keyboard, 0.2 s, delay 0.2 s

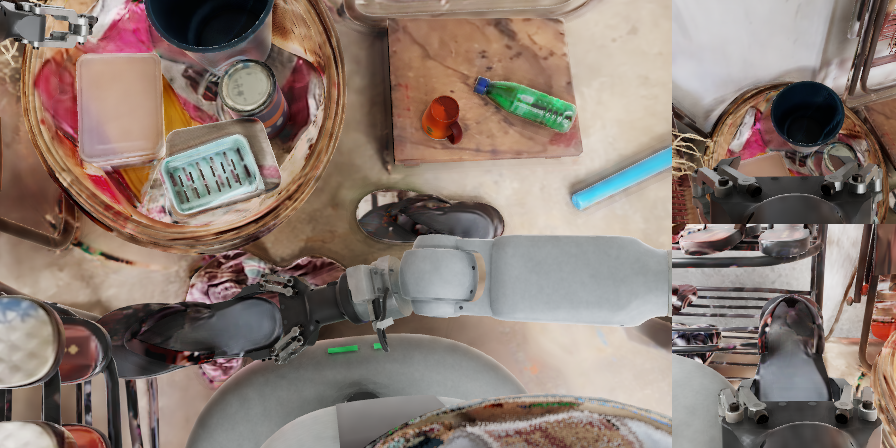R -136 960 102, -88 45 -16, -18 0 98, 75. L -309 678 415, 12 81 57, 97 2 -24, 97. Camera 1230, 0 97 25, 100 0 0

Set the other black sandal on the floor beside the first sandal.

R> d26 f1 w12 e1 l1 x25
